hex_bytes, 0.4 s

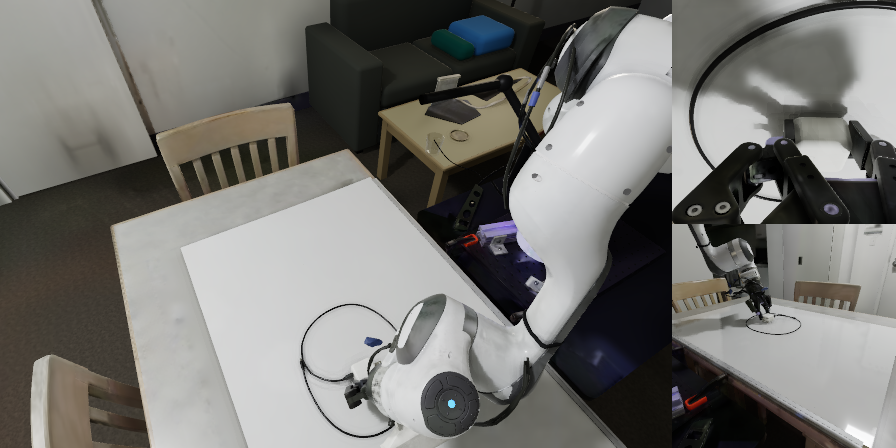R 65 761 279, -18 90 41, -91 1 -42, 46. Camera 788, 0 74 67, 100 0 0

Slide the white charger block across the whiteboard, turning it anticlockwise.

7F47B884D7AB7FB73FEE0
